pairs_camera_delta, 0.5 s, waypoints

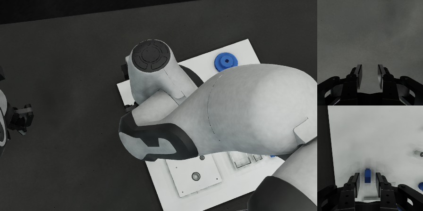R -16 16 1018, 0 32 95, 94 -32 11, 26. L -309 54 854, 0 32 95, 94 -33 11, 26. Camera 1007, 0 -32 -95

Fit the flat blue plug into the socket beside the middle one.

R: position x=-1 y=-3 z=-1 rotation rx=+0.3 ry=-0.1 rz=+0.1 grip=-1 | L: position x=+0 y=+0 z=+0 grip=+1
